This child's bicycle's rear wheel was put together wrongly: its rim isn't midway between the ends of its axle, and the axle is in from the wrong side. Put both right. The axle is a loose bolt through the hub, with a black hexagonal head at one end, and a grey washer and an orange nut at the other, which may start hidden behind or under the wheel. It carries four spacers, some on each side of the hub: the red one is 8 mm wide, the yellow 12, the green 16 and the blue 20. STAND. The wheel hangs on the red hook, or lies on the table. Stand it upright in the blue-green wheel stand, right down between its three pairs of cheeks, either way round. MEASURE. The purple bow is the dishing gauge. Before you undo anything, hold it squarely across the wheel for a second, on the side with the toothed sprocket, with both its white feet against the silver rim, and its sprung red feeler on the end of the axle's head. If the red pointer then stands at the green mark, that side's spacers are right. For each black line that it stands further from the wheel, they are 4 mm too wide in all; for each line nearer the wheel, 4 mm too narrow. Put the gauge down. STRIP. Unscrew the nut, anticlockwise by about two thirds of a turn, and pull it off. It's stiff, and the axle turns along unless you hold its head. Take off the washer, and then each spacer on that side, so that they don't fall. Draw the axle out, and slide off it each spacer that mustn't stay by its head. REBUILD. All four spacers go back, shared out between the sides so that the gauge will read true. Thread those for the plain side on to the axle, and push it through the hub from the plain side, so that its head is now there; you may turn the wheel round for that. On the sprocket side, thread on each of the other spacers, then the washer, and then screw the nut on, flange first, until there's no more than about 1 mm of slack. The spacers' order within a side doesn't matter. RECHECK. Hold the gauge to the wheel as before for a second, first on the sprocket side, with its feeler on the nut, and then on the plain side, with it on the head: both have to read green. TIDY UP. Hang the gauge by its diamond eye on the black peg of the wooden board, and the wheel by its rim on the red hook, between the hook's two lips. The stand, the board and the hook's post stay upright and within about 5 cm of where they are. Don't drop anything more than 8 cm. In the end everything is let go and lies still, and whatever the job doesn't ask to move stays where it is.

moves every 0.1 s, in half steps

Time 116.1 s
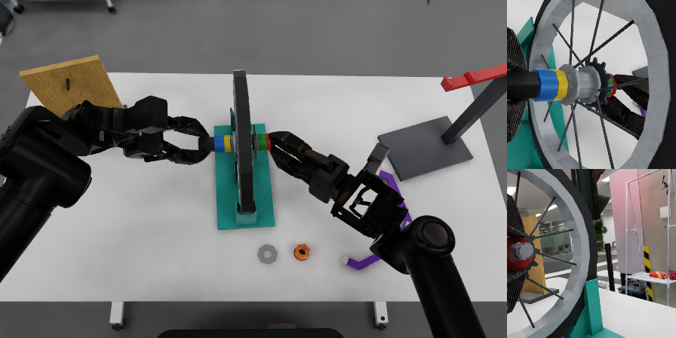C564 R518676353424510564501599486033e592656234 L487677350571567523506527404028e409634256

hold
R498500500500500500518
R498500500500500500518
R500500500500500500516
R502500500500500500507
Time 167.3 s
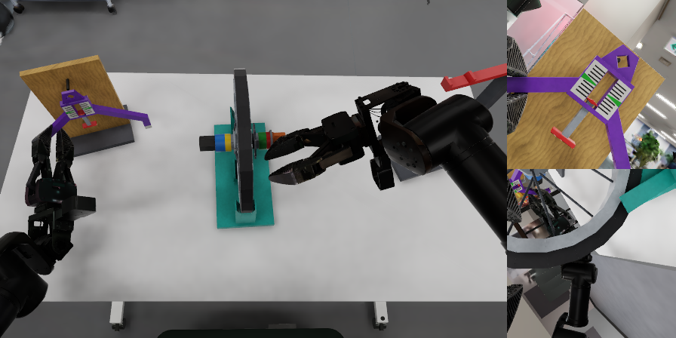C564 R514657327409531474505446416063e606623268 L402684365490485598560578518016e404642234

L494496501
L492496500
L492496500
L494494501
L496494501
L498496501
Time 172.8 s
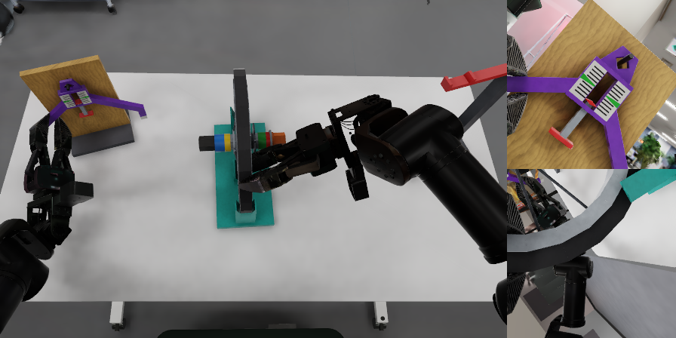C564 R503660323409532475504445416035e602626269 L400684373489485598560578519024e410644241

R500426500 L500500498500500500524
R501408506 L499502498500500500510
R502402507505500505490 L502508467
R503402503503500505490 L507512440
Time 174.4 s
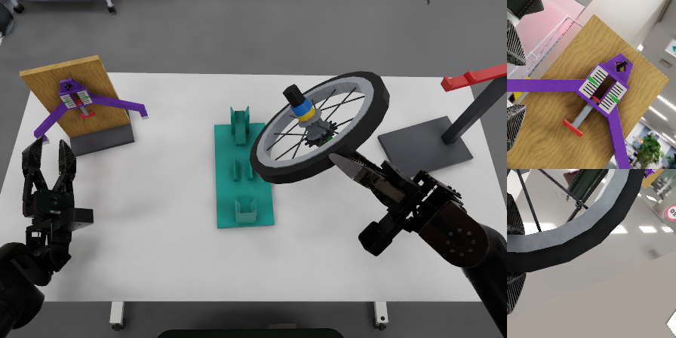C564 R541639329418450528511439422035e613645231 L401686360489485598560578519041e404642231

R557494502493530554490
R557494502493530554490
R557494502493530554490
R559494502493532552490
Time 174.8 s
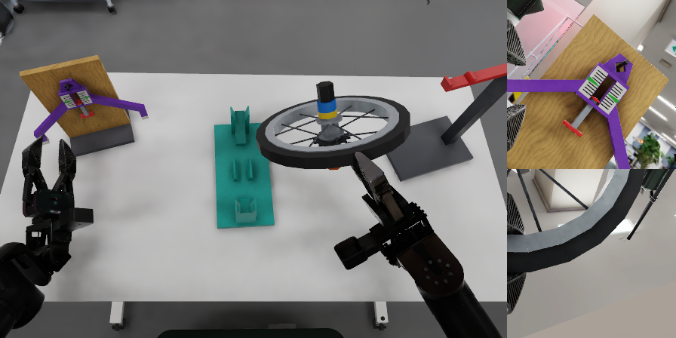C564 R552640330449428548516438423035e603654221 L401686361489485598560578519041e404642231

R561494503493532552490
R560492500495530552490
R558490498495530552490
R558490498495532552490
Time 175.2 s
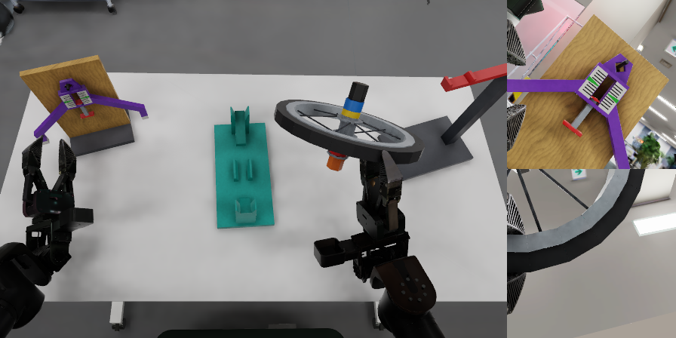C564 R564641331488421560520439424035e589660214 L401686361489485598560578519041e404642231

R558492500495532552490
R558490500495532552490e439512489
R556490497495532552490e448508495
R548490497498528551490
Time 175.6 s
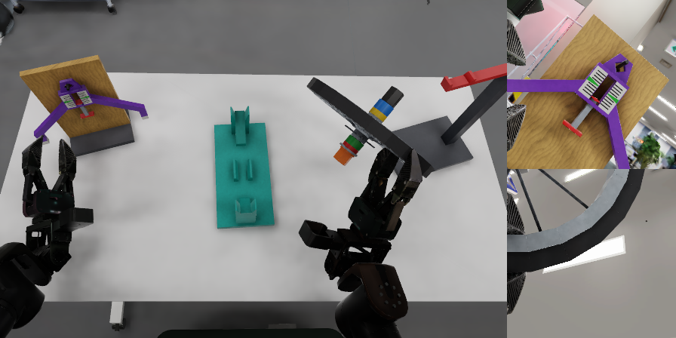C564 R576642332527427563523441423035e578663211 L401686361489485598560578519041e404642231

R546488499498528551490
R554488499496532550490
R556488497498532551490e472500532
R549484500498530549490e495500552
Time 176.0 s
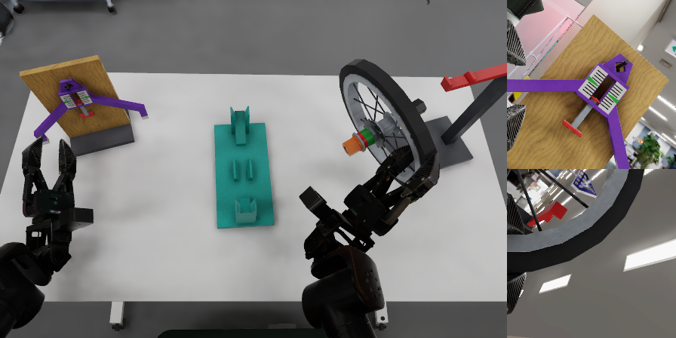C564 R587646332564449557526444421035e566664214 L401686361489485598560578519041e404642232

R546474505500526541490
R550472508503524538490
R544474507505516522490e520496546
R531470508507506506490
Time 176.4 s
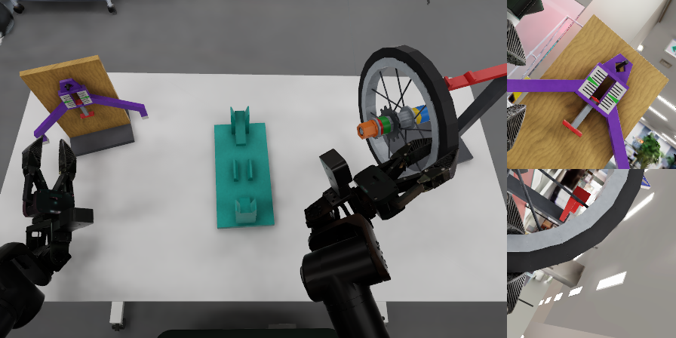C564 R597646334583470547527448419035e566663223 L401686361489485598560578519041e404642232

R516476504507500498490
R506482499
R502484499
R501484496
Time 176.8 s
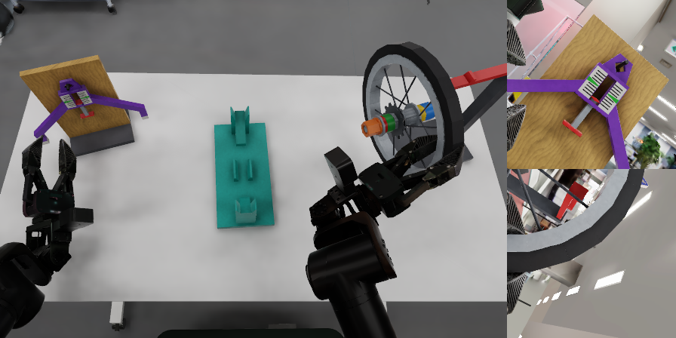C564 R599644335583469547527448419035e568663224 L401686361489485598560578519041e404642232

R501486496
R500486498
R500488498
R500490498
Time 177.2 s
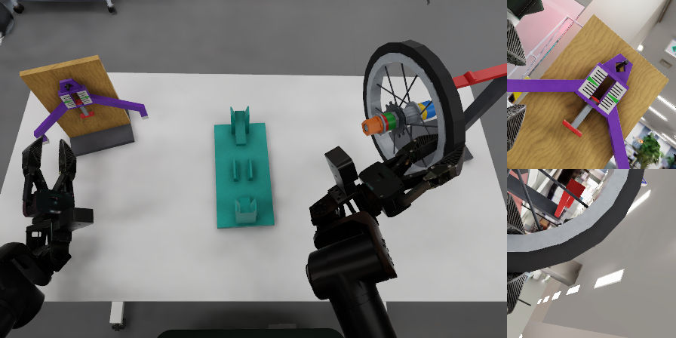C564 R599644335583469547527449418035e568663224 L401686361489485598560578519041e404642232

R500494498
hold
hold
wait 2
R517500506498502501490
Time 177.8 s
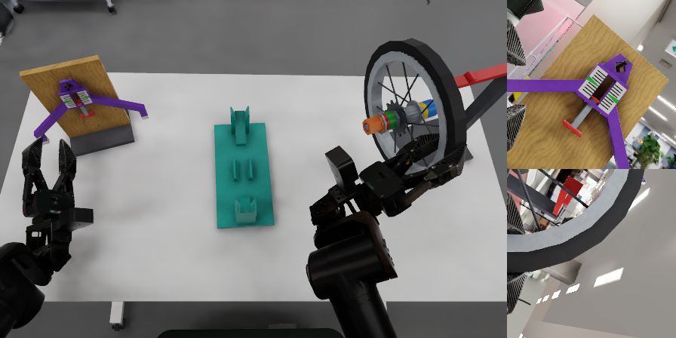C564 R599643334583468546527450418035e569663225 L401686361489485598560578519041e404642232

R532500512
R548502516e541496516
R553504517e551494517
R557500518
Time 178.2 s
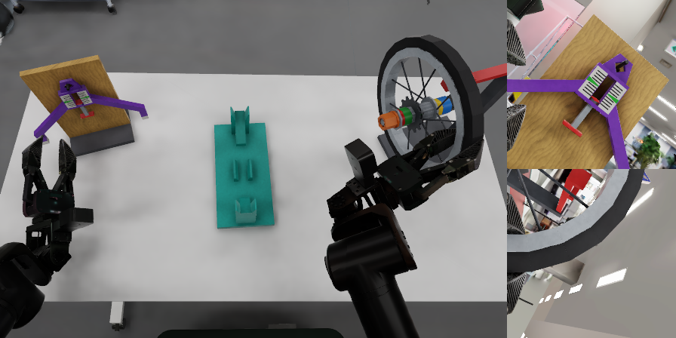C564 R608643337583469546527450418035e575662227 L401686361489485598560578519041e404642232

R555502518
R538514513
R521524507
R507532504e514498501
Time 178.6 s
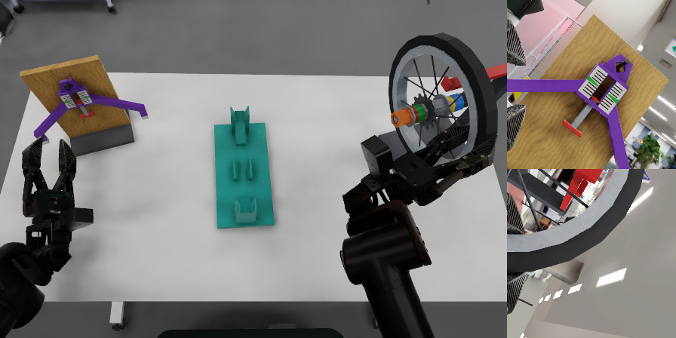C564 R614645340583469546526450418035e579661228 L401686361489485598560578519041e404642232

R504534499e514498501
R500524502
R498518501
R500510500
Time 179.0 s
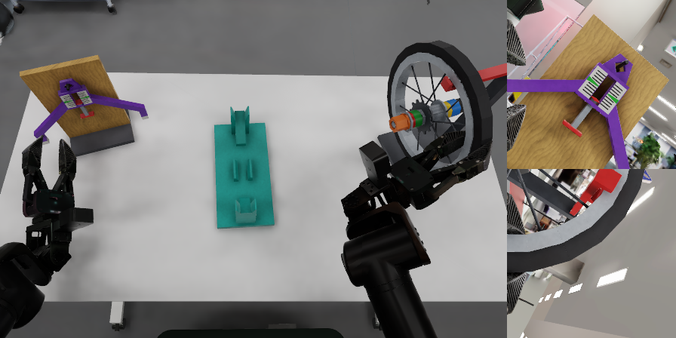C564 R615649339583469546526450418035e580661228 L401686361489485598560578519041e404642232

R500506500
R500506500
R500506500
hold
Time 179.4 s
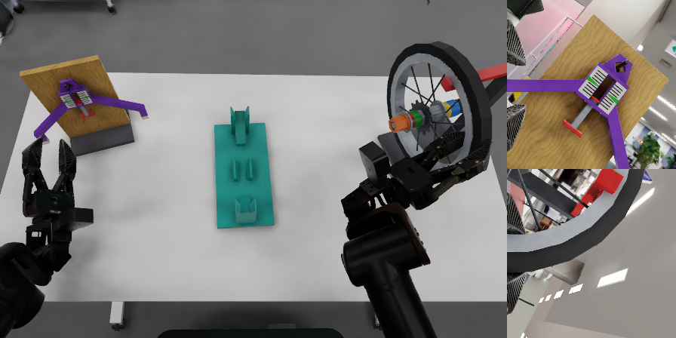C564 R615650340583469546526450418035e580661228 L401686361489485598560578519041e404642232

hold
hold
R500502500498500501520
R498502500498500501520
R498500500500500502518
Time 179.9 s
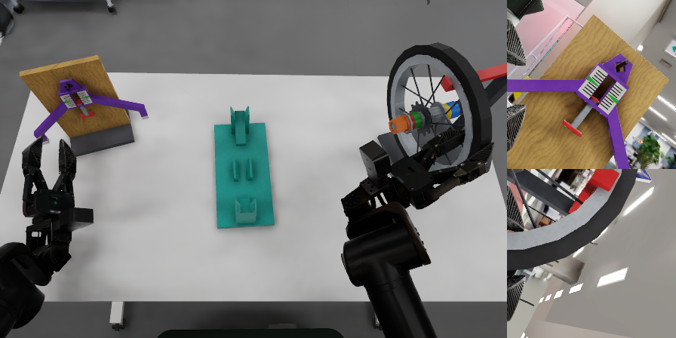C564 R615649339583469546526450417048e580661228 L401686361489485598560578519041e404642232

R500510500496500501509
R489514495
R478516488
R458520477
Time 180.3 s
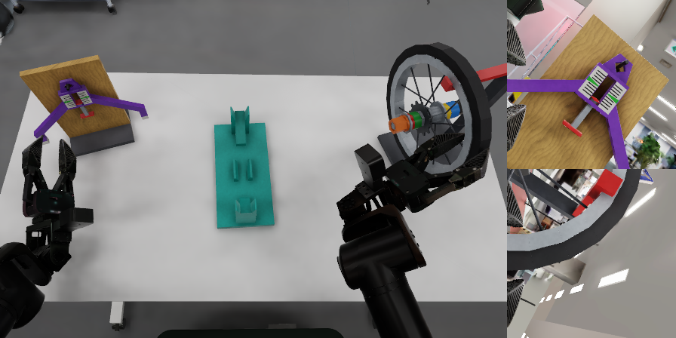C564 R613650338584469546526449418054e579661227 L401686361489485598560578519041e404642232

R447522471
R434528467
R429530464
R441526471
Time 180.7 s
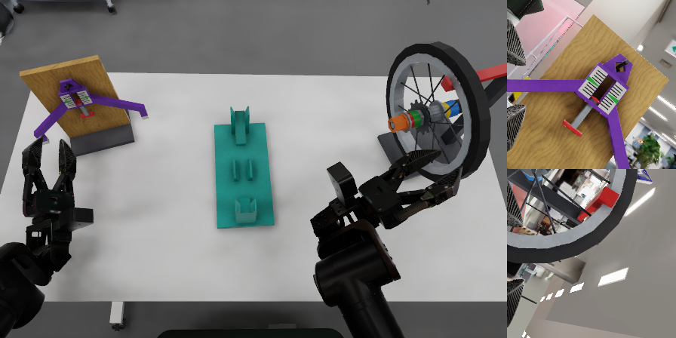C564 R600655331584469546526449418054e574663223 L401686361489485598560578519041e404642232

R458522479
R478510488
R491506496
hold
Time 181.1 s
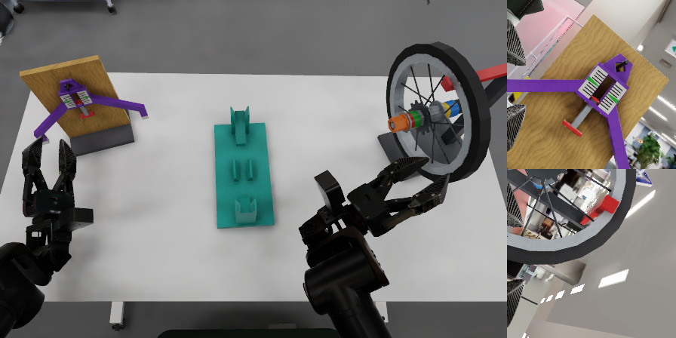C564 R596657329583470546527449418054e571663221 L401686361489485598560578519041e404642232

hold
hold
hold
hold
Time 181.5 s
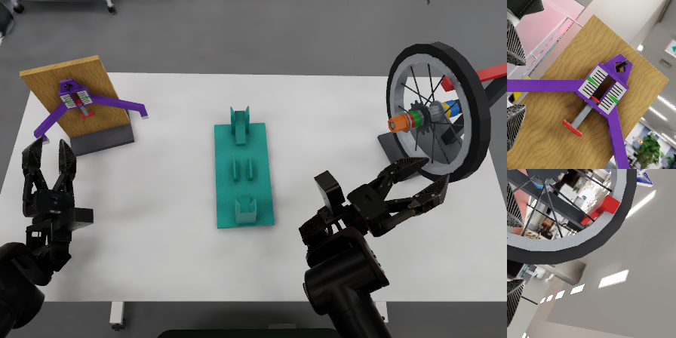C564 R596657329583470546526449418054e571663221 L401686361489485598560578519041e404642232

hold
hold
hold
hold
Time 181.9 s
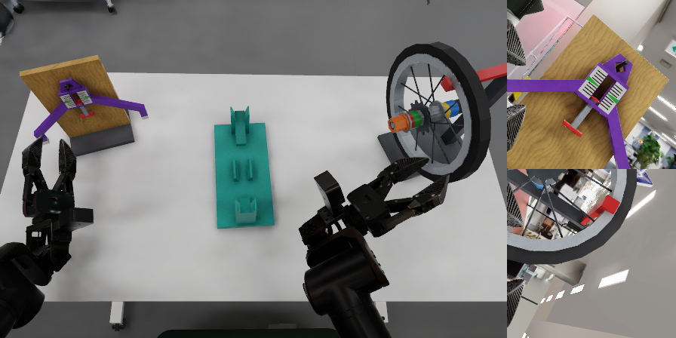C564 R596657329583470546527449418054e571663221 L401686361489484598560578519041e404642232

hold
hold
hold
hold
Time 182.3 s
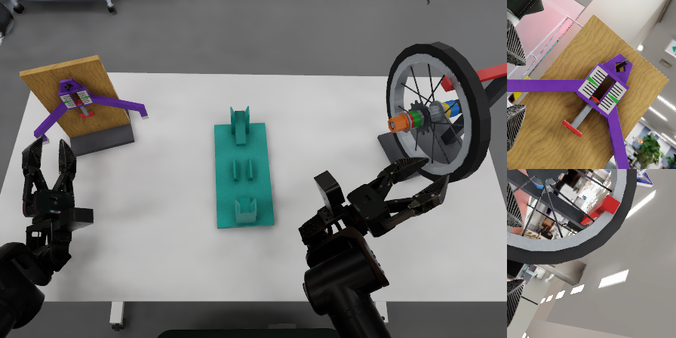C564 R596657329583470546527449418054e571663221 L401686361489484598560578519041e404642232

done
